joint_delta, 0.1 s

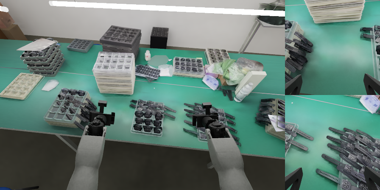R joints 6 -8 -1 97 -1 -40 1, 589 -291 267, 77 -7 -63, 1 -99 12, 90. L joints -5 8 0 -97 -1 41 0, 597 291 273, 78 9 -63, -2 -99 -16, 89. Torso joints -30. Base. Camera 158 59 1001, 63 0 -78, 0 -100 0

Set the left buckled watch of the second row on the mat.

R500500500500500500500499 L500500500500500500500501 B509497500
